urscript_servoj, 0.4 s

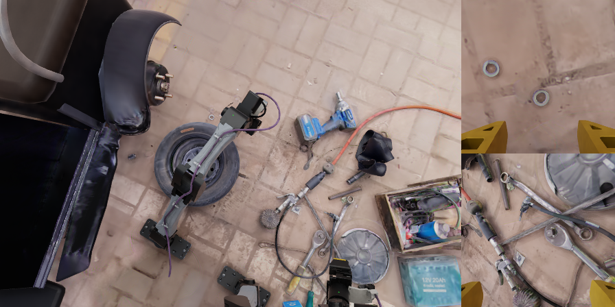R joints -59 79 76 -66 -31 8, 225 -385 235, 60 0 -80, -70 -48 -53, 64. L joints -6 138 134 -65 1 1, 548 116 123, 35 -6 -93, -12 -99 2, 40. Camera 197 -24 1295, 17 12 -98, 50 -86 -1
servoj([-1.0335, 1.3805, 1.3259, -1.1459, -0.5450, 0.1419]) # right
rq_move(80) # right
servoj([-0.1029, 2.4099, 2.3377, -1.1307, 0.0231, 0.0111]) # left
rq_move(145) # left

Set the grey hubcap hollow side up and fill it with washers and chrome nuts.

servoj([-1.1518, 1.4686, 1.3078, -1.0610, -0.6392, 0.3078]) # right
rq_move(99) # right
servoj([-0.1195, 2.6266, 2.5358, -1.2438, 0.0055, -0.0046]) # left
rq_move(146) # left
